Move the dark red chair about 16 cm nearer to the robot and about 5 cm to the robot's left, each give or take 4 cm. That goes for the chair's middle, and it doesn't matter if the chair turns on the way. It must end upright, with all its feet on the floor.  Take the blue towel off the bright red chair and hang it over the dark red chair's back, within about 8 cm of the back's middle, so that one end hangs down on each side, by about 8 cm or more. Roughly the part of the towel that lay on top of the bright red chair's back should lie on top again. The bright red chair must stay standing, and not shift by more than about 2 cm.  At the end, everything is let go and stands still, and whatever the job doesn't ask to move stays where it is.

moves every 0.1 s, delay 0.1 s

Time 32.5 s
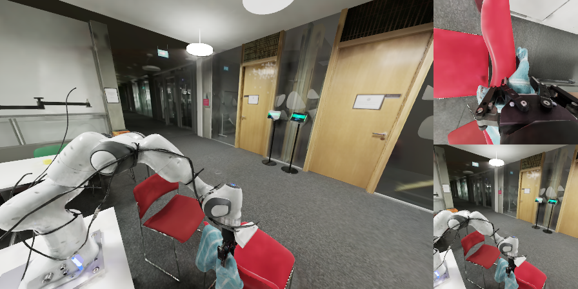C517 R517669357496596474438477425065e421539362

R485416491
R486414497501498502490
R486417501501497502490
R487419503502497503490
R488421504502498503490
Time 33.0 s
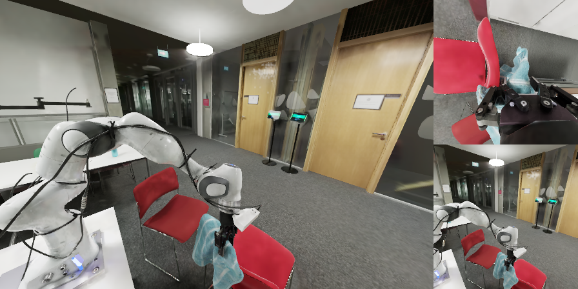C517 R514641351496596471438475426065e410525360

R489423505503498502490
R490423505504498502490
R491423505504498502490
R492422505504498502490
R494421506504498502490
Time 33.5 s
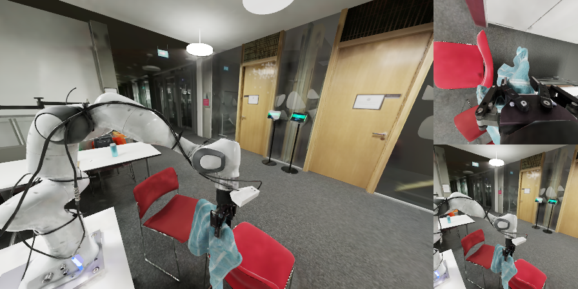C517 R509611347496595470437474427065e397515358

R496421507505498502490
R498429509505497502490
R499436510505497502490
R501457512505497502490
R503475513505497502490
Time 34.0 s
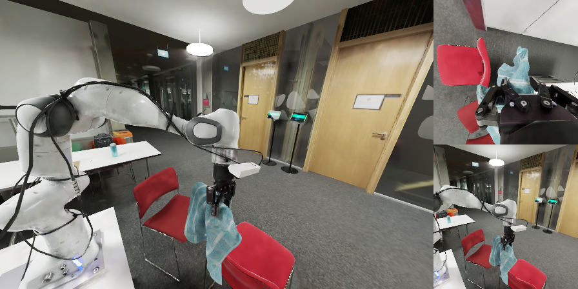C517 R507589345496595470437474427065e391511358

R504488514505497503490
R504493514505497503490
R504493514505498503490
R505493514505498502490
R507493512504498501490
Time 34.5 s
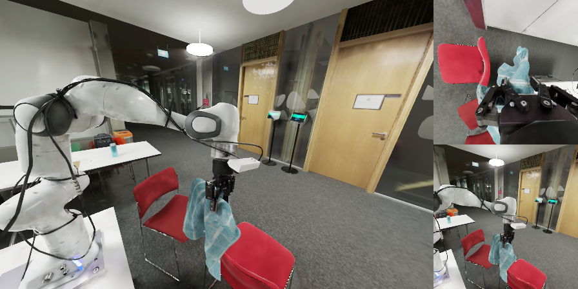C517 R506586346495596471438474426065e390510358

R508493508
R507494504
R504496502
R502498500
hold
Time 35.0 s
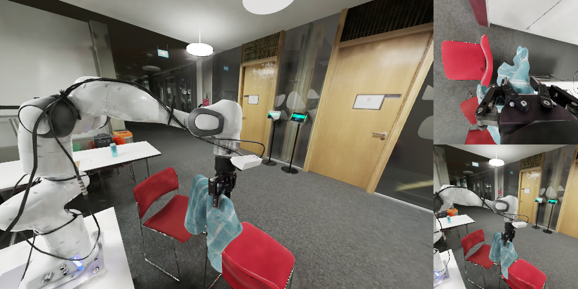C517 R508584348494596474440476424065e392511358

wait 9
R499500502e499500501
R500500508e499500502
R501500517500502499490e500500504
R502500529500504498490e500500507
R502501542501506497490e501501510
R503501554502507496490e501501512
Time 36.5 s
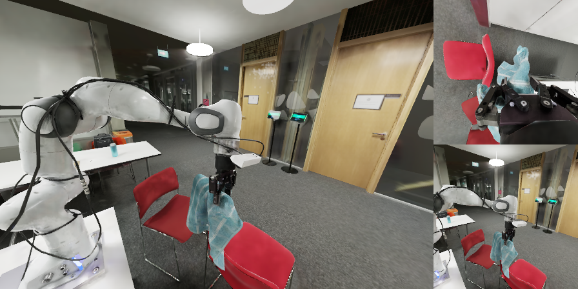C517 R508584353495596474439477425064e392512359

R503501564502508495490e502502515
R502501572503510494490e502503517
R500501580504511494490e503504519
R498501588504512494490e503505520
R495502594505513493490e503506522
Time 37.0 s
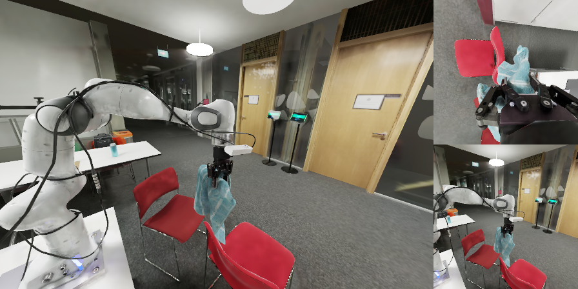C517 R506585379498598478431483430064e391512365

R490502601505514494490e503506524
R484502606506515494490e502507526
R478502610506516494490e501507528
R470502613507517495490e499507529
R463502615507517496490e497508530
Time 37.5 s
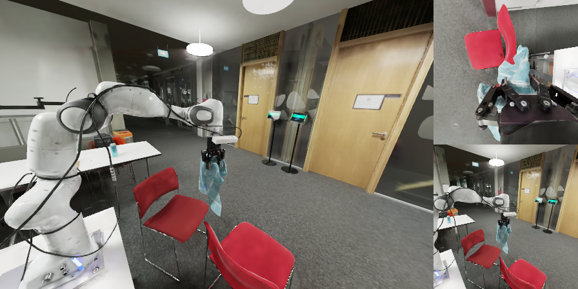C517 R497585419501599485420491441064e390513374

R455502616507517496490e495508531
R447502615507518497490e493508531
R438501614507519498490e491508531
R431501611508519499490e489508531
R424501607508519500490e487508530
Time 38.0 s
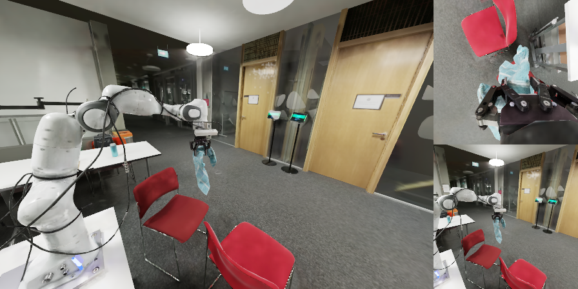C517 R473585462500600492409497458064e385514385

R417500601507519501490e485508530
R411500596506519502490e483509529
R406500590506519503490e482509528
R402500583505519503490e480509527
R400500576504519504490e479509525
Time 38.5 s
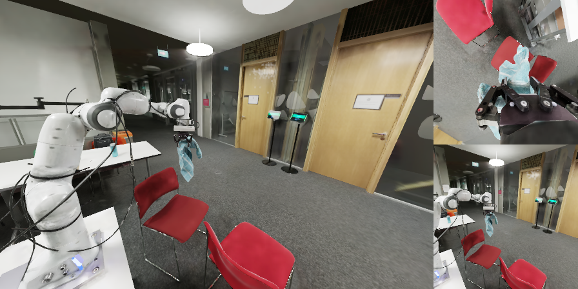C517 R434585499495600499403495478064e377516395

R398500568504518504490e478509524
R398500561503518505490e477509522
R398500553502517505490e477508520
R400499546502517505490e477508518
R404499539501516505490e478508516
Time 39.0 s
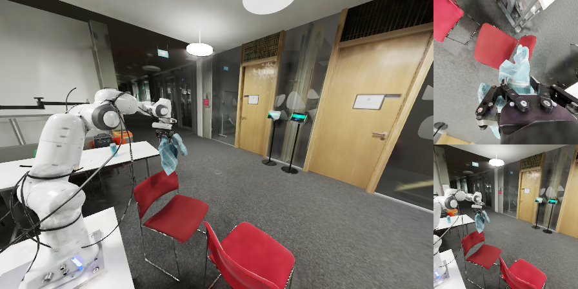C517 R391584520488599503401488497064e367518402

R409499533501515505490e478508515
R414499527500514505490e479508513
R421500523500513505490e481507512
R429500519500513505490e483507511
R437500516500512504490e485507510
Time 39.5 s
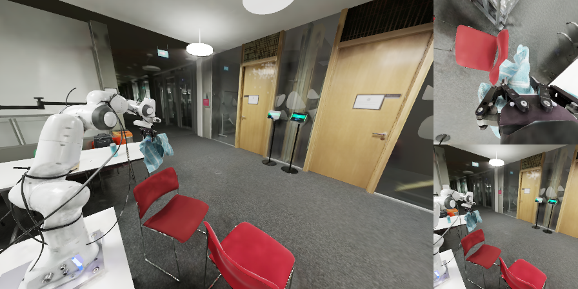C517 R353583528481598503403481511064e358519406

R447500513500510503490e487507509
R457500512500509503490e489506508
R468500511500507502490e492506508
R480501511500506501490e495506507
R491501511501505501490e498505506
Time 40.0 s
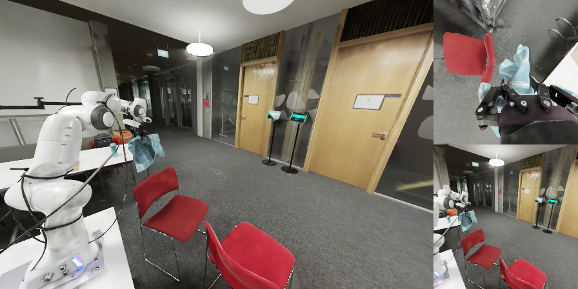C517 R334583529478597502405478520064e353520407

R497502510501504501490
R500502509501503500490
R501501509501503500490
R501501509501503500490
R501501509501503500490
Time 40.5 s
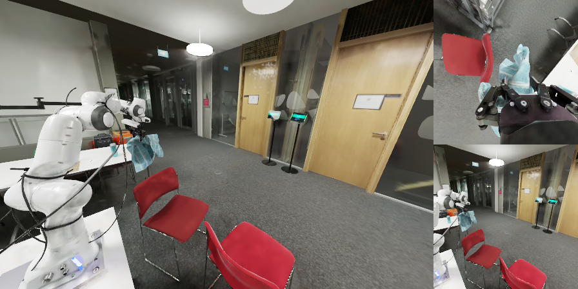C517 R332583529477597502405477521064e352520408

R501502508
R501502506
R501501504
hold
hold
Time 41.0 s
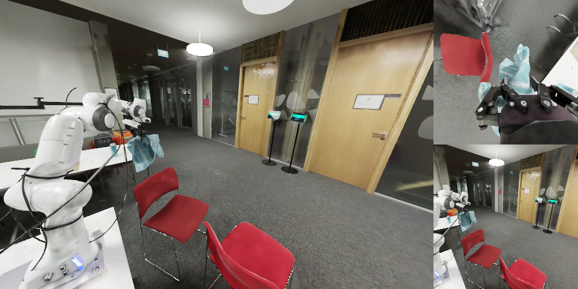C517 R332584531477597503406477523064e352521409

hold
hold
hold
hold
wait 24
R502514500
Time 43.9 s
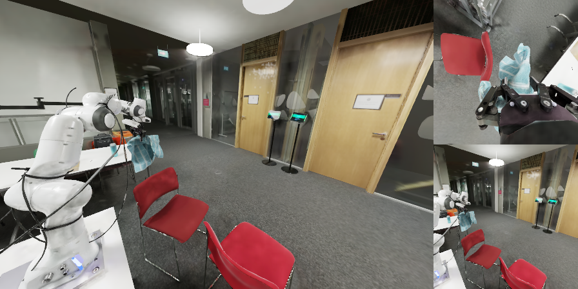C517 R332583531477597503405477523063e352521409

R504527499502500500490
R505540499
R506547497502499499490
R507548495502499499490
R507548495502498499490
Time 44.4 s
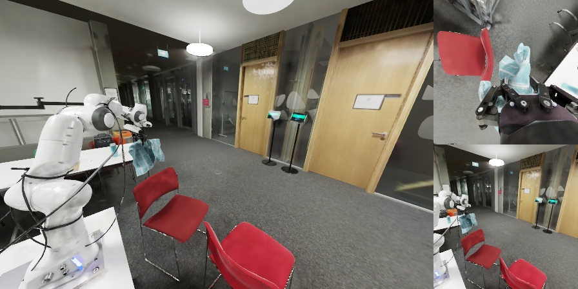C517 R334595532478597505406477524063e353521408

R508546494
R508545494502498500490
R507531496
R506532497
R505535499
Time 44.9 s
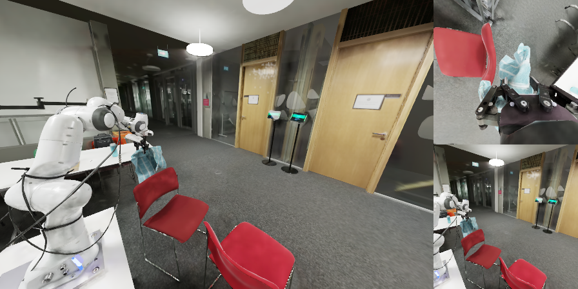C517 R336612530479598507405478523063e353521408

R505541500
R503533502
R503537503501499502490
R503540505
R503546505502499502490
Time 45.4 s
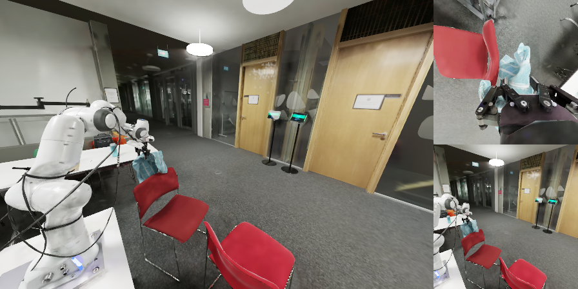C517 R339625528481598507405479523063e354522409

R501536505
R501538505
R502540505
R503543506
R504547505
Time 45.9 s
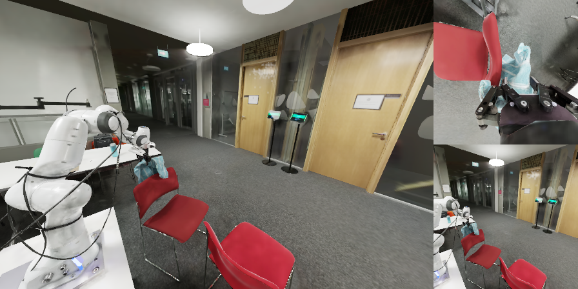C517 R340639527481598508405480522063e354526413

R505549505502500502490
R506549505
R507547504
R505535505
R505531506
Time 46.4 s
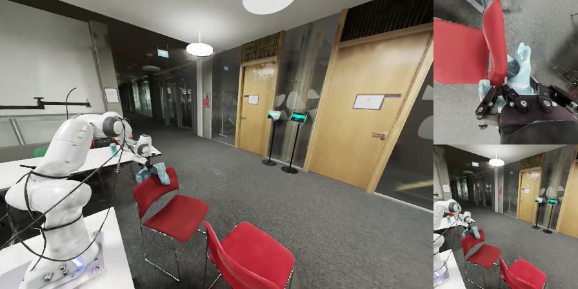C517 R343655526481598509405480522063e355531418

R504527506
R503525506
R503524506
R502518507
R502516507
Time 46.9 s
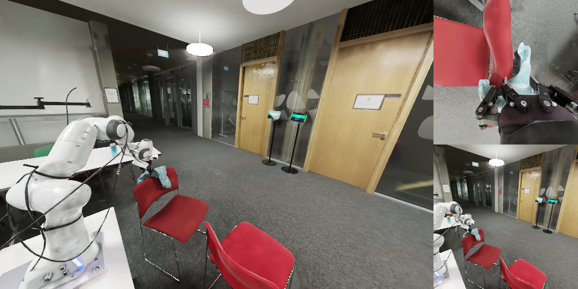C517 R344664525481598509405480522062e356535421

R501514507
R501514507
R502515507
R502516507
R502517507
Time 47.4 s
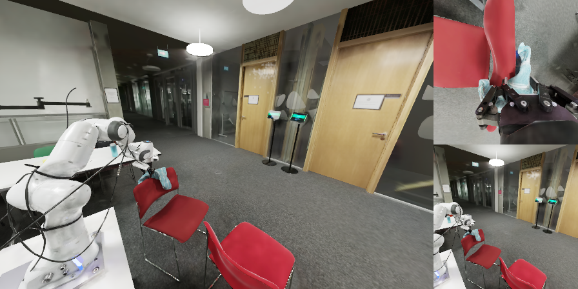C517 R345667524481598509405480522062e357536422

R501514507
R501511508
R500509508
R500507508
R500507508
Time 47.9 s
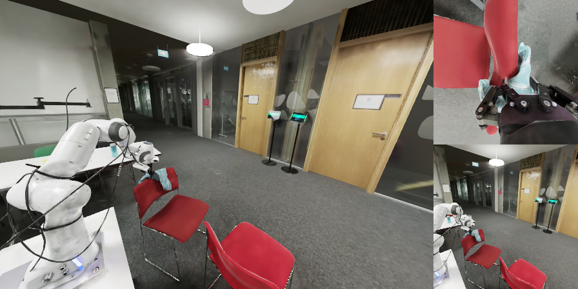C517 R346669524481598509405480522062e357537423

R500507508
R500507508
R500506508
R501504506
R500502505
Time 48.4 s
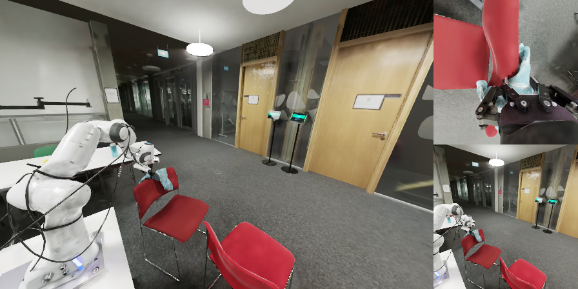C517 R346670525480597510405478522062e357539424

R499501503
R498500502
R498499501
R498499501
R498499500
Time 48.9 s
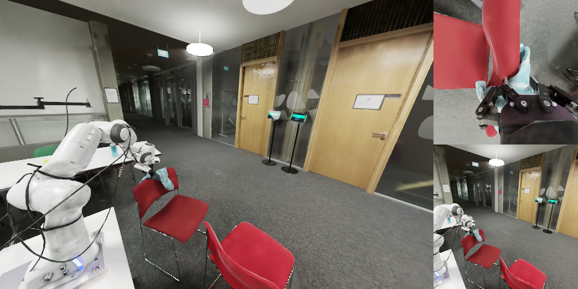C517 R346671526479597510405478522062e357540424

R498499500
R498499500
R498499500
R498499499
R499498499500500500526
R499498499500500500526
R499499499500500500526
